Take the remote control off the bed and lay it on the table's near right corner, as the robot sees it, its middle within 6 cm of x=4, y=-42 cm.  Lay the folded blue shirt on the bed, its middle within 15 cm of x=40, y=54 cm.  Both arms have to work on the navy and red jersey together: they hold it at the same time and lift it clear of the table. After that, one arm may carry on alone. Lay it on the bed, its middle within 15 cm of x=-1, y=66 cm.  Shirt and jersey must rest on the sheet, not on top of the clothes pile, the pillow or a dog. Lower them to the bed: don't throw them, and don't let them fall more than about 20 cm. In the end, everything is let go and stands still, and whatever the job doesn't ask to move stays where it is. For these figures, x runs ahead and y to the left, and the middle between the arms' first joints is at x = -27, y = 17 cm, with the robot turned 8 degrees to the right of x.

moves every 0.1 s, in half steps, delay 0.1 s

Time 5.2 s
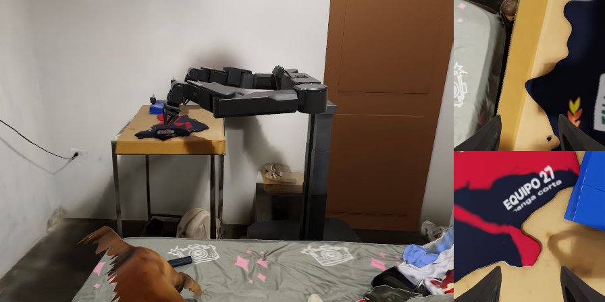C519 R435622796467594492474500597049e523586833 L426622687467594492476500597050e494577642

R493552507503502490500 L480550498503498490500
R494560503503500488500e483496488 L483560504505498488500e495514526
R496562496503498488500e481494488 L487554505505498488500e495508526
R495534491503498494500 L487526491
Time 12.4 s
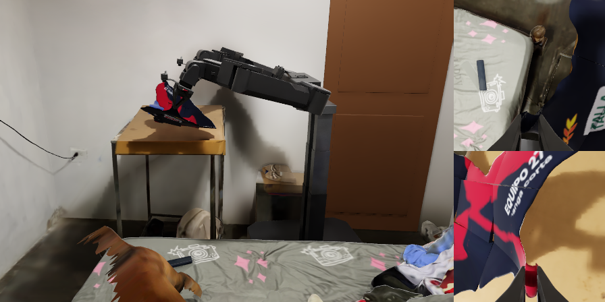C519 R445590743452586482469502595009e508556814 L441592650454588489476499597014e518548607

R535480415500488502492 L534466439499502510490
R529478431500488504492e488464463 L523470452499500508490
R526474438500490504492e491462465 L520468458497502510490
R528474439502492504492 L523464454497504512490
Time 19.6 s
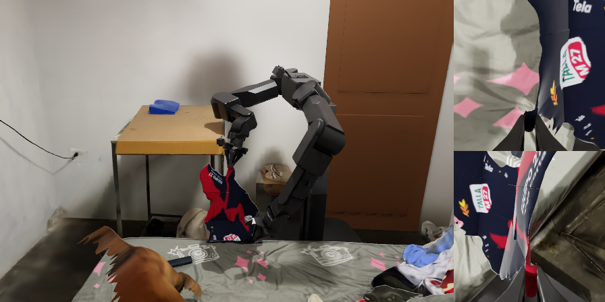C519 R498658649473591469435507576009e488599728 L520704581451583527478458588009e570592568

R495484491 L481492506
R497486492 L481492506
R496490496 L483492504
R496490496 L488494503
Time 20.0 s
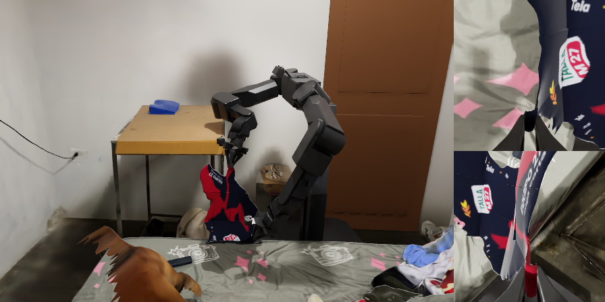C519 R498657648473591469435507576009e488599728 L520704581451583528478458588009e570592568

R494492499 L488494501
R494492499 L490494501
R496494500 L494496501
hold
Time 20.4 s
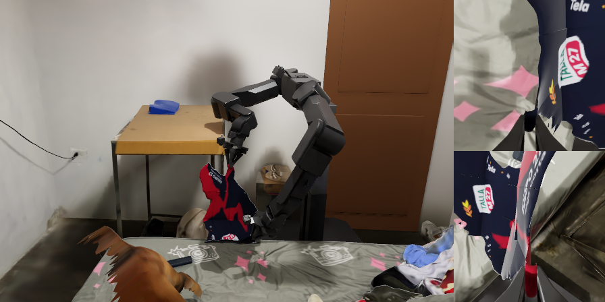C519 R498657648472591468435506575009e488598728 L519703582450582528478457588009e570592568

hold
hold
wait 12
R502502500500498498540
R502502500500498498540
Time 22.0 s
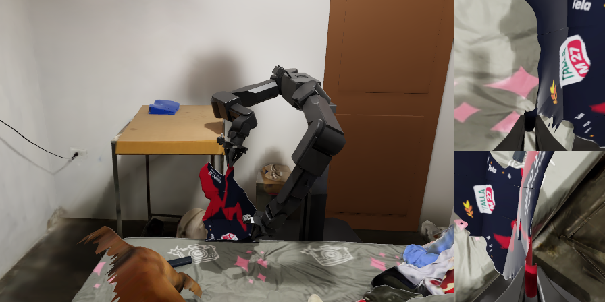C519 R498656648472590468434507575013e488598728 L518703582450582528478457588009e570592568

R500502500502500500540
R502502502502500500532
R500504502502500500519
R502504502500500498508
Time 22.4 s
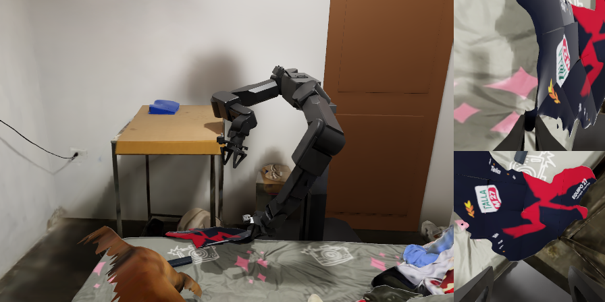C519 R498656647472590467434507575066e488598728 L518703582450582528478457588009e570592568

R502504500
R502504500
R502504500
R502504502
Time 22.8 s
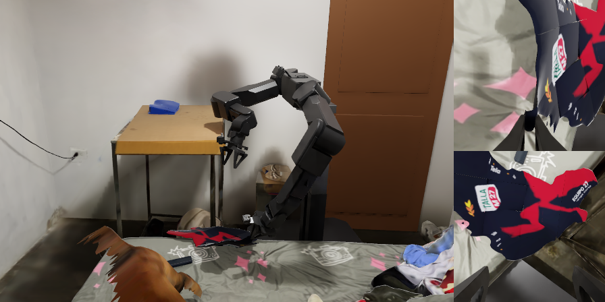C519 R498656647472590467434507575070e488597728 L518703582450582528478457588009e570592568

hold
R493480505500492504500 L512504483496502500492
R487456513499484510500 L522506466492502499492
R470432523496482518500 L530510447488502497492
R469426527496478518500 L539512436488502495492
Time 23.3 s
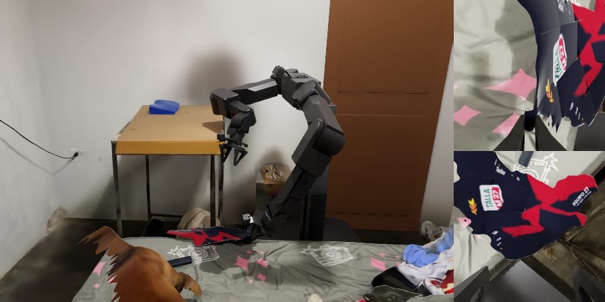C519 R496651648472589465429505570070e487593730 L518703581449582528482458589009e570592568

R477434524496478516500 L545514432486500495492
R475432528496480518500 L548514426484500494492
R477432532496478516500 L547512430486500495492
R475436532496480516500 L543512434486500495492
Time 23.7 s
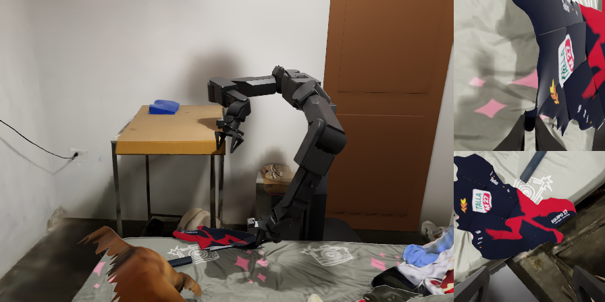C519 R492638652470585458418499558070e484581739 L523704572451583525484463592008e571592568

R470446541496482516500e495464572 L545512434487500493492
R471452549496478516500e496472584 L545514432486500495492
R470456555497482514500 L545514434486500495492
R462452556496484516500 L545518436487502493492
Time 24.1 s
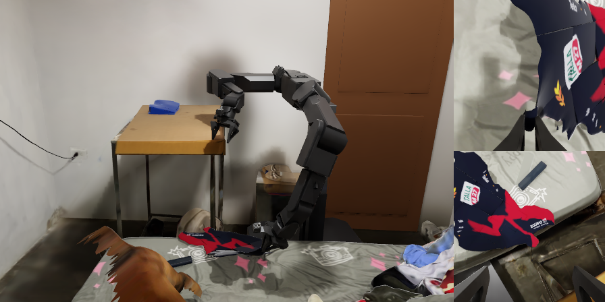C519 R487629660469582452411492544070e483573753 L528705562452585520485469594008e571593568

R470458557496480516500 L538516442488502495492
R463462565494482516500 L541518436486502495492
R475476546497490510500 L528516461492502495492
R475482546499492508500 L528520461493502493492
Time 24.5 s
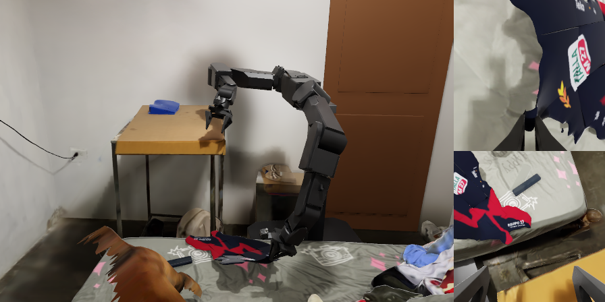C519 R480622670469577445407485533070e485568770 L534707552453587515486476596008e570595568

R481480548499482512500 L531522457490502495492
R459472572499486514500e525498595 L538524444489502493493e497532506
R464480557499496510500e519502568 L532516459493502493492e504522502
R471482543495494508500 L523514454490500497493
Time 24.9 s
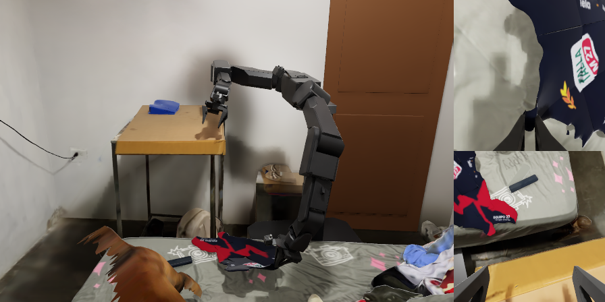C519 R476619680470575441405479522070e488566784 L538710546456589513487479597008e569599569

R479484544497482510500 L517516455490502499493
R455480572497490512500 L523524448488502497493
R452480555497500510500 L524516460492502497493
R463480547497498508500 L527514452490502495493
